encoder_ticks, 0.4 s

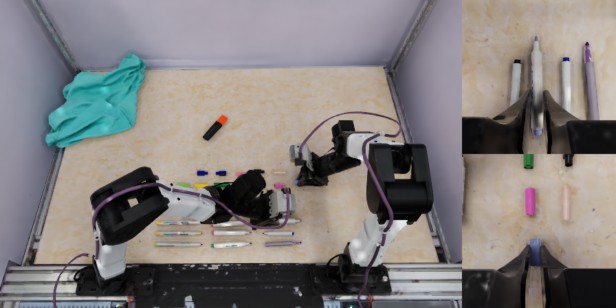R joints -1 102 52 -41 -49 -91, 280 -204 24, 0 76 -65, 100 -1 -1, 11. L joints -62 111 53 19 22 17, 162 -128 23, -1 -81 -58, -100 0 1, 12. Camera -156 -26 969, 49 2 -87, 0 -100 -3
2038,3203,2643,1579,1488,1013,11,1340,3313,2656,2260,2296,2243,12

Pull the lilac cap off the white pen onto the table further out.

2038,3203,2643,1576,1488,1011,24,1339,3311,2651,2262,2296,2243,24
